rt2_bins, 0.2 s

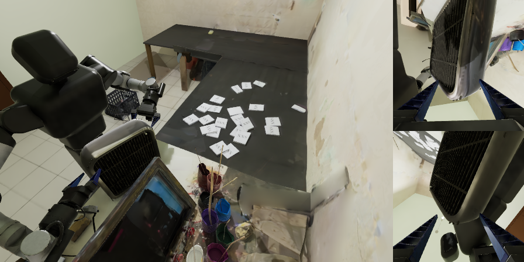R 251 -194 299, -27 95 -13, -84 -30 -44, 103. L 243 162 277, 29 -91 -29, 93 34 -12, 103. Camera 845 -381 969, -31 64 -70, 90 43 -1

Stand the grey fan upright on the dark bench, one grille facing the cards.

0 128 130 128 128 128 128 0 128 126 128 128 128 128 0
